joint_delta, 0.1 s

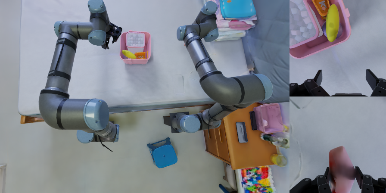R joints -86 -111 -90 -69 90 -129, 622 -430 161, 0 0 -100, 73 68 0, 54. L joints -96 -107 -83 -80 90 112, 591 147 238, -1 1 -100, -88 48 1, 87. Camera 90 -6 1091, 13 -5 -99, -9 -100 4

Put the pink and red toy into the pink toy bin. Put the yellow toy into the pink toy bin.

R500500500500500500460 L615516516473500615500
